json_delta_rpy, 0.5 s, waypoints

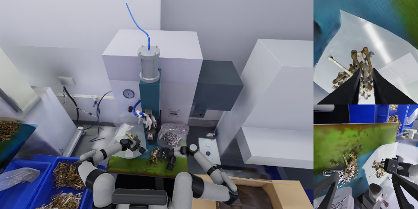R 354 -77 161, 4 67 -74, 4 74 67, 90. L 490 134 49, 24 -7 -97, -79 57 -23, 19. Camera -122 -59 1201, 69 2 -72, 3 -100 0

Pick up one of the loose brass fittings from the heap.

{"right": {"rotation": {"roll": -0.1, "pitch": 0.0, "yaw": 0.0}}, "left": {"position": {"x": 3.2, "y": -2.8, "z": -10.2}, "rotation": {"roll": -0.1, "pitch": -0.1, "yaw": -0.1}, "grip": 0.03}}
